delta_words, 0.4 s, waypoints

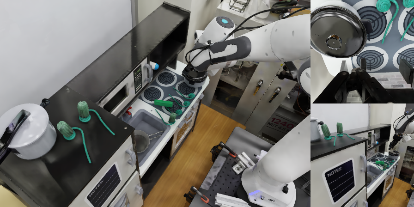R 155 821 788, -26 94 21, -63 0 -78, 56. Camera 964, 0 81 59, 100 0 0

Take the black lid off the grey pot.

R right 45 away 39 tipnear 2 cw 9 tipright 2
